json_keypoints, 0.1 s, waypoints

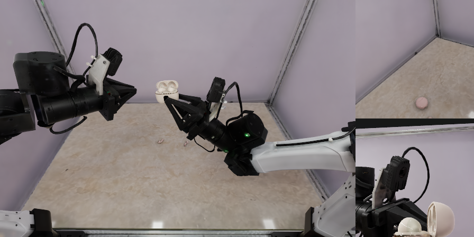R 193 5 426, 20 78 59, 98 -14 -15, 23. L 238 115 424, 71 -66 -24, -70 -69 -18, 7. Camera -153 -16 674, 75 2 -67, 1 -100 -2
{"right": {"points": [168.5, -88.8, 354.8, 171.9, 8.1, 428.7, 213.7, 1.9, 422.5]}, "left": {"points": [153.1, 194.4, 452.9, 228.6, 105.4, 421.7, 247.5, 123.8, 426.5]}}

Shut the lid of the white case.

{"right": {"points": [171.6, -92.2, 300.2, 181.9, 16.0, 352.0, 201.1, 15.0, 346.5]}, "left": {"points": [156.4, 198.5, 428.9, 211.4, 96.3, 396.0, 232.7, 108.7, 402.9]}}
